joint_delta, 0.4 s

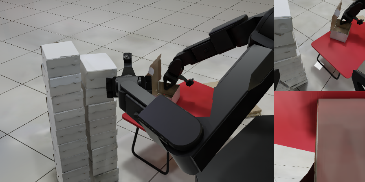R joints -59 9 98 -24 92 -3 -36, 620 -156 43, 34 14 -93, -34 94 2, 1. L joints 15 -60 -19 95 63 -33 -31, 438 302 304, 59 -64 -49, -73 -68 2, 99. Camera -272 1057 871, 58 -65 -49, -75 -66 -1

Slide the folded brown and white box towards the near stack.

R500477501557501477498528 L557484514420536493479501
